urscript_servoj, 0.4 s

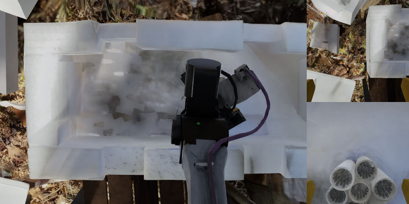R joints -3 118 62 -20 19 49, 384 -223 40, 22 -33 -92, -82 -57 1, 92. L joints 14 77 98 -83 5 12, 275 200 389, 48 2 -88, 1 -100 -1, 93. Camera 442 -113 869, -10 3 -99, 0 -100 -3
servoj([-0.0602, 2.0520, 1.0810, -0.3454, 0.3240, 0.8575]) # right
rq_move(2) # right
servoj([0.2374, 1.3486, 1.7187, -1.4512, 0.0946, 0.2060]) # left
rq_move(0) # left

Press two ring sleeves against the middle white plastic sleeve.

servoj([-0.0725, 2.0984, 1.0586, -0.2814, 0.2873, 0.8301]) # right
rq_move(0) # right
